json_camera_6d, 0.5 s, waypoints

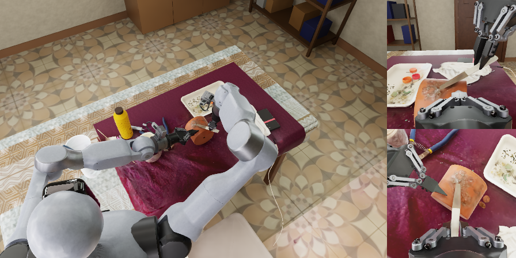R 82 -3 1319, -15 39 91, 45 -79 42, 15. L 20 10 1358, 79 -24 56, 55 67 -50, 0. Camera 1218, 0 -59 -81
{"right": {"position": [0.082, -0.003, 1.319], "rotation": [-0.880, -0.472, 0.060, 0.452, -0.789, 0.416], "gripper": 0.015}, "left": {"position": [0.020, 0.010, 1.358], "rotation": [0.258, -0.703, -0.663, 0.550, 0.671, -0.497], "gripper": 0.000}}

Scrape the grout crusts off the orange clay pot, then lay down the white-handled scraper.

{"right": {"position": [0.056, -0.015, 1.333], "rotation": [-0.879, -0.472, 0.062, 0.452, -0.787, 0.419], "gripper": 0.000}, "left": {"position": [0.019, 0.014, 1.362], "rotation": [0.268, -0.705, -0.657, 0.551, 0.671, -0.496], "gripper": 0.000}}
